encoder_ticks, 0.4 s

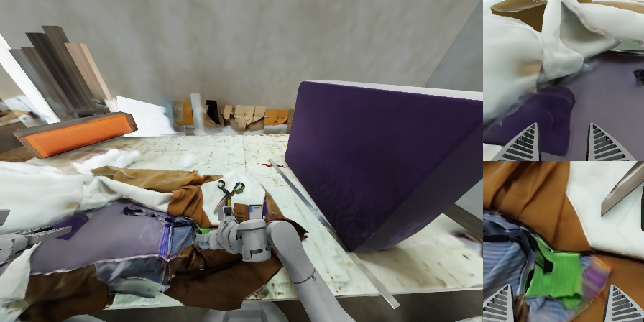R joints -58 -4 -34 -127 72 -68 -60, 369 160 113, 41 50 -76, 36 -86 -37, 97. L joints 125 40 -74 -116 -53 40 -24, 321 677 243, 70 15 -70, 8 -99 -14, 51. Base. Camera 57 24 711, 83 0 -55, 0 -100 0
1389,2007,1663,601,2866,1272,1360,97,3465,2499,1203,724,1449,2504,1780,51,0,0,2048

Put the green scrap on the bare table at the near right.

1389,2007,1663,601,2866,1272,1360,98,3467,2500,1203,734,1455,2495,1772,52,0,0,2048
